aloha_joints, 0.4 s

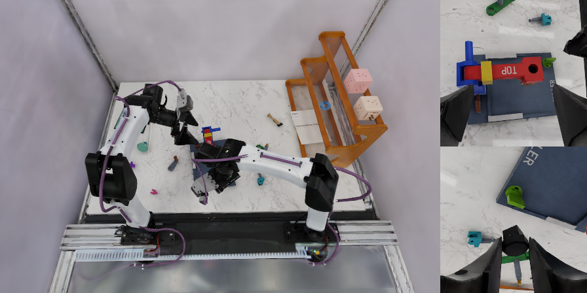R joints 64 106 91 -68 1 -64, 182 7 124, 6 12 -99, 77 63 12, 28. L joints -8 97 87 -64 64 64, 319 120 221, -1 -91 -41, -99 -6 15, 85. Camera -167 28 953, 50 0 -87, -1 -100 -1
[-0.139, 1.701, 1.527, -1.115, 1.125, 1.110, 0.99, 1.119, 1.844, 1.591, -1.193, 0.016, -1.123, 0.32]

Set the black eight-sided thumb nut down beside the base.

[-0.139, 1.701, 1.527, -1.115, 1.125, 1.110, 1.00, 1.245, 1.918, 1.471, -0.991, 0.026, -0.923, 0.00]
